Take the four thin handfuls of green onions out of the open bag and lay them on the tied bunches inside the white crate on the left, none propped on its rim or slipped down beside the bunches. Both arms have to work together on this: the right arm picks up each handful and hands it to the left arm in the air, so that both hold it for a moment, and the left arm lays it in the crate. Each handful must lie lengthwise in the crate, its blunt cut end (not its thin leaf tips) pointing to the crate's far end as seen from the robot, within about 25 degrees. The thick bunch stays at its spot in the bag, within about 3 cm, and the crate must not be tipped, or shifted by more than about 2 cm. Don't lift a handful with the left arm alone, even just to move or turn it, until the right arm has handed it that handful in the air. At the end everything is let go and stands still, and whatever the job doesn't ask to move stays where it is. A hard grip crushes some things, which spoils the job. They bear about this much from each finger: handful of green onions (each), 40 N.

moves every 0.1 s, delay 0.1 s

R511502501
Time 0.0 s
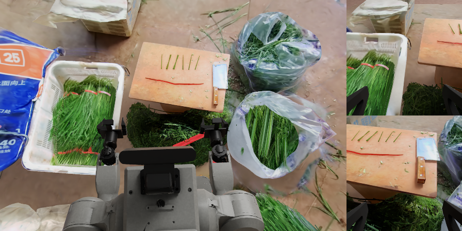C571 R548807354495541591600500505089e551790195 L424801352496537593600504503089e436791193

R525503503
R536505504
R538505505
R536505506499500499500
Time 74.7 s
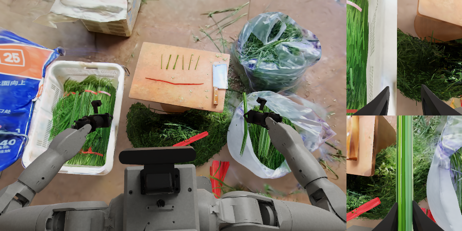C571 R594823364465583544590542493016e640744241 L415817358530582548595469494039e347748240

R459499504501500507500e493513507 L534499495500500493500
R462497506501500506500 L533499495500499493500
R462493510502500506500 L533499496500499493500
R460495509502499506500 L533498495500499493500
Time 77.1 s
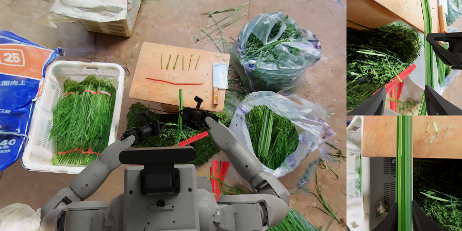C571 R508825368437564544570571496016e601784254 L485817347563562546572430496046e381784238

R484497505 L514498499
R489498503 L507498501
R493499502 L505497502
R494500502 L505498503
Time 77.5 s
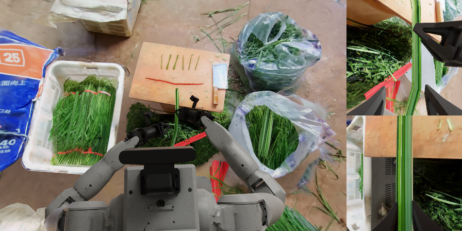C571 R502824369437564544570571496016e598786256 L489818346564562546571429497046e384786238

R493499503 L507498502
R492498503 L507498501
R492499503 L506498501
R492499503 L506499501
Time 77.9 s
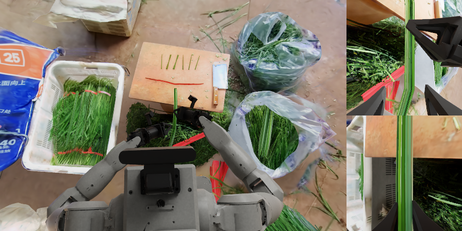C571 R500824370437564544570571496016e596787256 L492817346564562546571429497046e386787239

R494499503 L505499501
R497499502 L502498502
L500499503
L499499503
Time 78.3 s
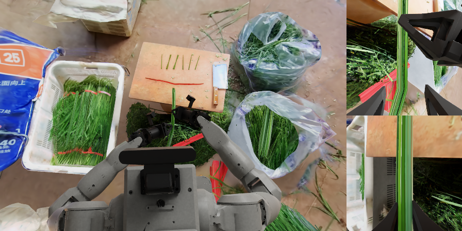C571 R498824370437564544570571496016e595787257 L493817345564562546571429497046e387787239

L499498503
L500498503
L500499502
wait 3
L505505503
L509511507
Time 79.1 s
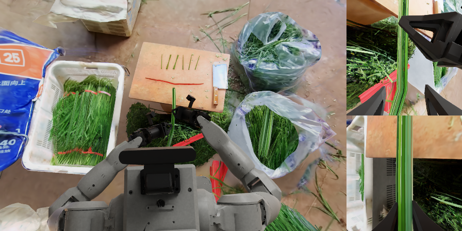C571 R498824370437564545570571496016e595787257 L493818346564562547571429497046e387787239

L511512508500500500495
L510509507500501499495
L508507506501501499493
L506506505
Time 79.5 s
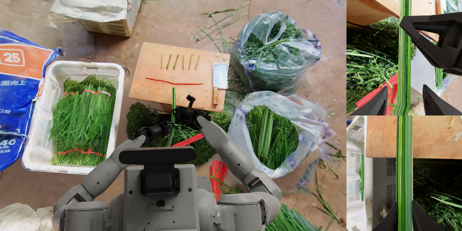C571 R498824370437564545570571496016e595787257 L496822349564561547570429497041e391789241

L504504502
L504503502
L504504503
L505505503
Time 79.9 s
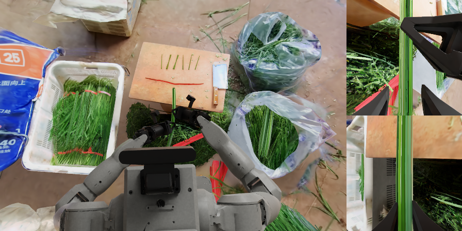C571 R498824370437564545570571496016e595787257 L498824350564561547570429496038e392790242

L506504503
L504503502
L502501501500500500495
L500500500500500500495
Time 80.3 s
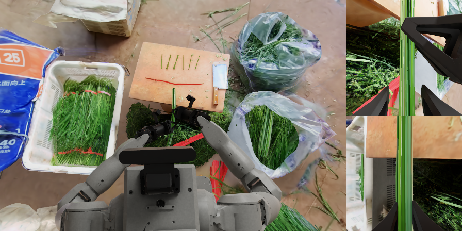C571 R498824370437564545570571496016e595787257 L499825352564561547570429496037e394791243

L501500500500500500492
L501500500500500500492
L501500500500500500492
L500500499500500500492
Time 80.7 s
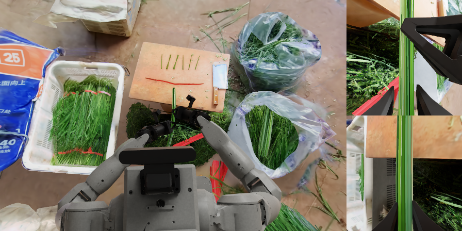C571 R498824370437564545570571496016e595787257 L499825352564561547570429496025e394791244

L500500499500500500492
L500500499500500500492
L500500500500500500492
L500500500500500500493
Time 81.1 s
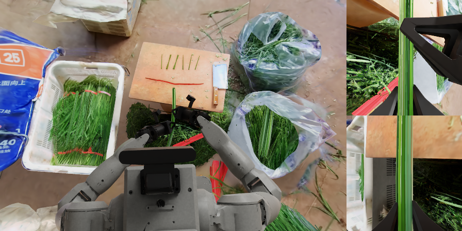C571 R498824370437564545570571496016e595787257 L499825352564561547570429496016e394791244

L500500500500500500495
L500500500500500500506
hold
hold
